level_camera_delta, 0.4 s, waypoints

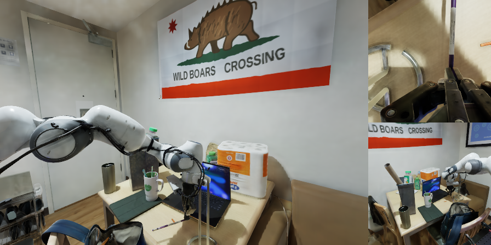R 0 508 621, -13 99 -11, -33 6 94, 5. Camera 582, 0 12 99, 100 2 0

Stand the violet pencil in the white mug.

R473359558538464484495
